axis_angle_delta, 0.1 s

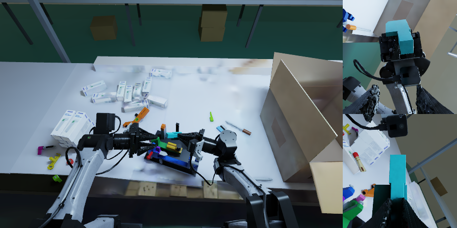R 323 -23 256, 32 95 -1, 59 -19 79, 11. L 274 76 294, 19 -94 -27, 47 -15 87, 38. Camera -53 -8 872, 62 3 -78, 4 -100 -1

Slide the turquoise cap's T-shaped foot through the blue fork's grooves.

right position: -1.6 -0.1 0.7; rotation: 0.00 -0.94 0.34 5.9; gripper: 0.0
left position: -0.2 0.0 -0.2; rotation: 0.07 1.00 0.00 0.8; gripper: 3.9
